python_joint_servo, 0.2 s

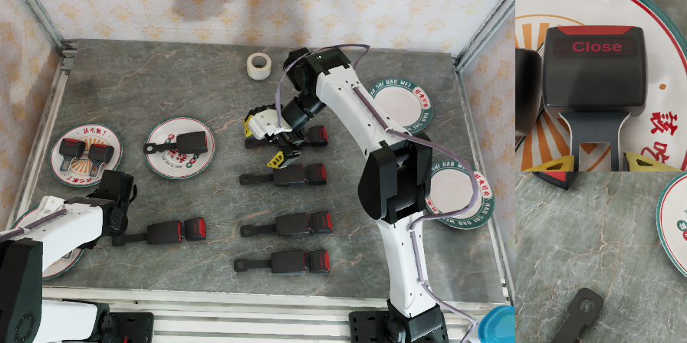R joints 23 138 128 -86 -46 -108, 368 -19 127, -36 65 -68, 82 56 11, 80. L joints -3 88 30 -29 -49 -83, 214 407 31, 12 75 -65, 99 -17 -2, 21. Camera 3 8 839, 40 -2 -92, -1 -100 2
right.servo_j([0.393, 2.417, 2.227, -1.499, -0.811, -1.890])
right.gripper.move(0.080)
left.servo_j([-0.059, 1.534, 0.523, -0.501, -0.860, -1.452])
left.gripper.move(0.021)

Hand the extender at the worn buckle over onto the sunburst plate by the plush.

left.servo_j([-0.060, 1.527, 0.524, -0.483, -0.854, -1.441])
left.gripper.move(0.000)
